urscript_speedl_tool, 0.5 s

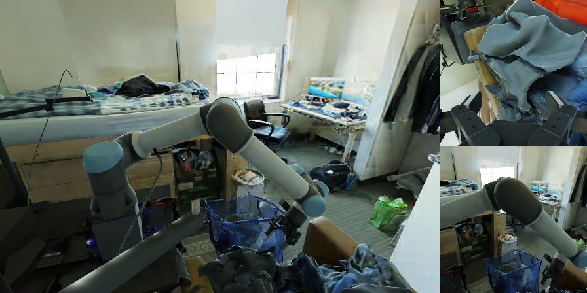R 215 661 594, -68 61 -40, 68 73 -3, 85. Camera 1434, 0 39 92, 100 0 0

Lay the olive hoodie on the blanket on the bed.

speedl(in_tool([-0.028, 0.016, 0.041, -0.02, 0.00, -0.01]), a=5)
rq_move(0)
